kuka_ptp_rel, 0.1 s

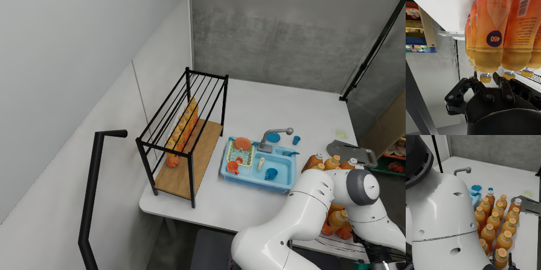R joints -26 82 -55 -122 143 40 -147, 300 -444 193, 99 10 2, -10 99 -1, 51. Camera -149 173 1152, 65 9 -76, 13 -99 0

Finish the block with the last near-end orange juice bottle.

PTP_REL {A1 -0.02, A2 -0.38, A3 -1.08, A4 -0.91, A5 -0.70, A6 -0.98, A7 0.25}
GRIP(51.6)
